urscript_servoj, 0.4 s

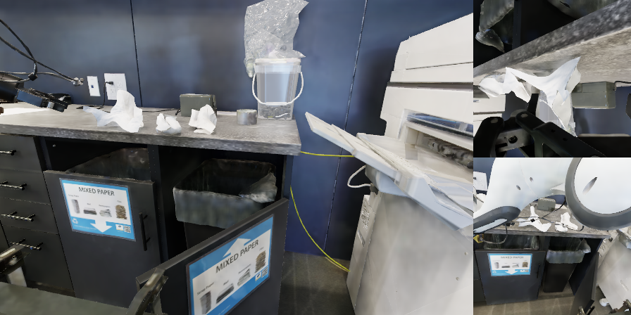R joints 42 64 22 -56 -80 84 121, 618 445 72, 60 -67 -44, 74 67 -1, 88. Camera 13 -235 162, 93 20 -31, 22 -98 2
servoj([0.7401, 1.1096, 0.3875, -0.9712, -1.4020, 1.4692, 2.1176])
rq_move(0)

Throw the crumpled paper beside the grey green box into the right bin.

servoj([0.7440, 1.1264, 0.3882, -0.9363, -1.4215, 1.4424, 2.1120])
